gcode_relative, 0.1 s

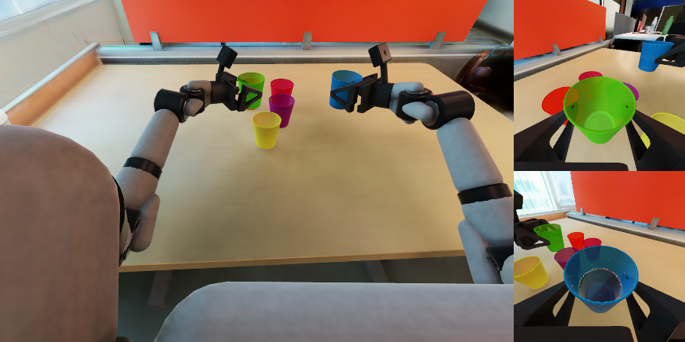R 654 -173 130, 74 61 -26, 64 -77 0, 69. L 690 73 111, 55 -81 -20, -83 -56 0, 69. Base. Camera 64 56 424, 69 0 -72, 1 -100 1

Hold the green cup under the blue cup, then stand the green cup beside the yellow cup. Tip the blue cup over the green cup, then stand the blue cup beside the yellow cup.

T1 G91 G1 X-1.5 Y11.2 Z7.2 A-0.2 B-0.1 C-0.1 S63.4
T2 G91 G1 X-7.1 Y3.5 Z7.5 A-0.1 B-0.8 C0.2 S64.1
M100 (base) 0.0 0.0 -0.2
